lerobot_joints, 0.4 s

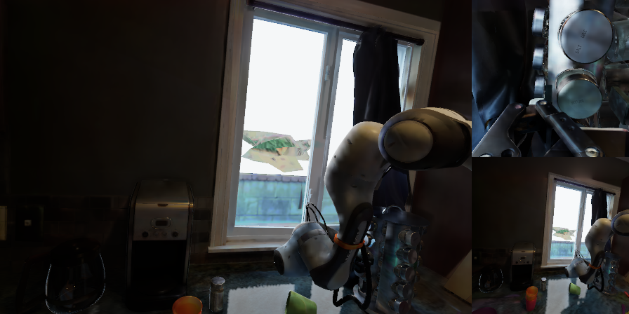R joints 17 35 -13 -120 -71 93 -26, 475 -225 178, -17 -98 -6, -99 17 -1, 64. Camera 47 586 563, 85 -52 -10, -51 -85 8
{"j1.pos": 17.3, "j2.pos": 35.0, "j3.pos": -13.2, "j4.pos": -120.1, "j5.pos": -70.6, "j6.pos": 92.5, "j7.pos": -25.7, "grip.pos": 72}

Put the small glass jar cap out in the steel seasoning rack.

{"j1.pos": 18.8, "j2.pos": 35.8, "j3.pos": -11.3, "j4.pos": -118.2, "j5.pos": -68.1, "j6.pos": 89.5, "j7.pos": -26.7, "grip.pos": 72}
